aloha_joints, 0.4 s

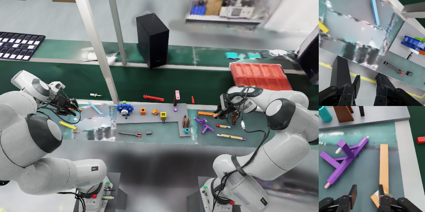R joints -51 33 34 -125 13 141 -120, 511 -414 64, -2 48 -88, 100 -3 -4, 42. L joints 11 -12 23 -140 -18 114 12, 369 500 261, 1 -42 -91, 50 -79 36, 32. Camera -132 6 1185, 53 0 -85, 4 -100 2
[0.189, -0.204, 0.399, -2.446, -0.306, 1.992, 0.209, 0.35, -0.893, 0.569, 0.586, -2.184, 0.231, 2.456, -2.086, 0.47]

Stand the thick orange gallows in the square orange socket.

[0.189, -0.204, 0.399, -2.446, -0.306, 1.992, 0.209, 0.36, -0.889, 0.615, 0.594, -2.123, 0.257, 2.481, -2.084, 0.46]
